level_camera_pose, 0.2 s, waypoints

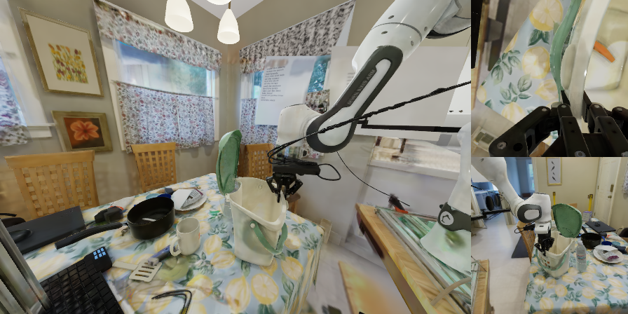R 188 297 475, 0 100 0, -99 0 14, 19. Camera 483, 1 27 96, 100 -3 0
R547574369500600500401500514019

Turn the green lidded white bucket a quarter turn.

R547572369498600500401498512000
